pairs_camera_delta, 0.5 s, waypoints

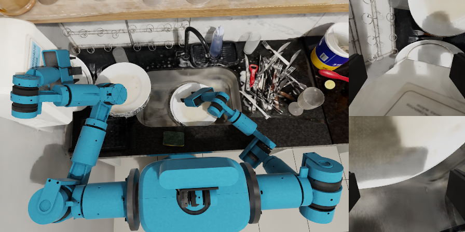R 77 -107 1306, -48 -7 88, -78 50 -39, 72. L -373 -173 856, -3 -29 96, 5 96 29, 72. Camera 1321, 0 -30 -95

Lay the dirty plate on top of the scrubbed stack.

R: position x=+121 y=+56 z=-28 rotation rx=-29.0 ry=+13.4 rz=+40.2 grip=+1 | L: rotation rx=+0.1 ry=+0.0 rz=+0.0
